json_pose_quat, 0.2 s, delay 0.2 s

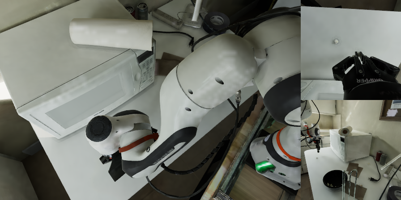R 479 378 52, 0 -1 -100, 21 98 -1, 14. Camera 277 420 864, 28 -35 -89, -79 -61 0
{"arm": {"position": [0.479, 0.378, 0.052], "rotation": [0.002, 0.106, 0.994, -0.003], "gripper": 0.014}}

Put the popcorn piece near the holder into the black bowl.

{"arm": {"position": [0.476, 0.364, 0.053], "rotation": [0.002, 0.103, 0.995, -0.002], "gripper": 0.015}}
